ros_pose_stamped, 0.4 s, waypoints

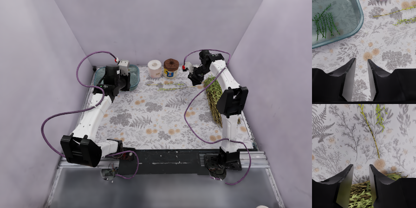R 482 -143 124, 17 44 -88, 98 -18 10, 29. L 348 271 230, 81 -10 -58, -13 -99 0, 22. Camera -145 41 850, 51 7 -86, 9 -100 -3
right_pose: {position: {x: 0.4817, y: -0.1432, z: 0.1240}, orientation: {x: -0.738, y: -0.630, z: -0.215, w: 0.113}}
right_gripper: {position: 0.0292}
left_pose: {position: {x: 0.3483, y: 0.2713, z: 0.2296}, orientation: {x: 0.886, y: -0.058, z: 0.459, w: 0.028}}
left_gripper: {position: 0.0224}

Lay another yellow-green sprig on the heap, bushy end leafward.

right_pose: {position: {x: 0.5096, y: -0.0730, z: 0.0616}, orientation: {x: -0.584, y: -0.748, z: -0.275, w: 0.155}}
right_gripper: {position: 0.0294}
left_pose: {position: {x: 0.3488, y: 0.2722, z: 0.2296}, orientation: {x: 0.887, y: -0.055, z: 0.459, w: 0.026}}
left_gripper: {position: 0.0229}
